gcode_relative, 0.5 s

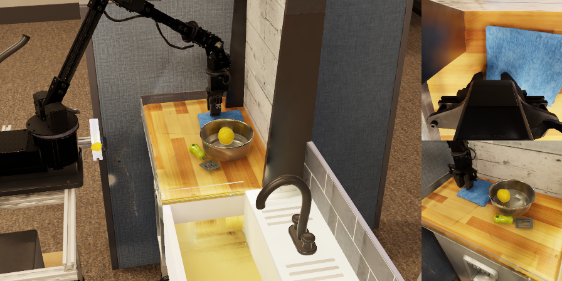R 356 150 23, 1 0 -100, 0 -100 0, 21. Camera 108 -1022 673, 17 83 -53, 98 -20 0

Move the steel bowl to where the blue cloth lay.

G91 G1 X-0.5 Y-0.3 Z-0.2 A0.0 B0.0 C0.1 S21.9
